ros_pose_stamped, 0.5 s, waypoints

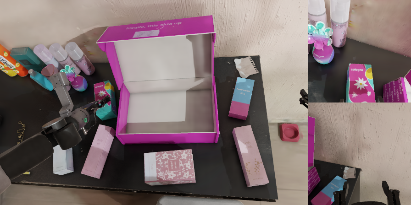R 468 -321 221, 93 25 -26, 27 -96 2, 70. L 503 366 89, 69 1 -73, 24 -95 21, 70. Camera 158 -18 838, 40 20 -89, 7 -98 -19
right_pose: {position: {x: 0.4678, y: -0.3206, z: 0.2205}, orientation: {x: -0.787, y: -0.114, z: -0.602, w: 0.075}}
right_gripper: {position: 0.0704}
left_pose: {position: {x: 0.5031, y: 0.3657, z: 0.0889}, orientation: {x: 0.916, y: 0.155, z: 0.365, w: 0.055}}
left_gripper: {position: 0.0704}

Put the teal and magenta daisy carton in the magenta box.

left_pose: {position: {x: 0.5251, y: 0.3587, z: 0.0670}, orientation: {x: 0.918, y: 0.149, z: 0.365, w: 0.041}}
